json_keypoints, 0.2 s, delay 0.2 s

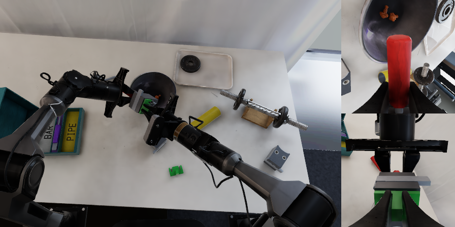R 324 54 234, 61 73 -30, 71 -35 61, 10. L 396 111 182, 29 -65 -70, 72 -34 61, 20. Camera 17 0 867, 42 -3 -91, 4 -100 5
{"right": {"points": [251.1, -33.9, 269.3, 313.8, 59.3, 224.7, 334.9, 49.0, 242.8]}, "left": {"points": [361.1, 188.3, 266.5, 410.5, 104.0, 194.1, 381.9, 117.5, 169.8]}}

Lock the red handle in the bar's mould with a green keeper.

{"right": {"points": [257.2, -42.4, 258.3, 323.4, 49.1, 216.4, 337.6, 42.2, 228.6]}, "left": {"points": [359.8, 186.6, 266.6, 401.7, 105.4, 188.3, 387.4, 112.2, 176.1]}}
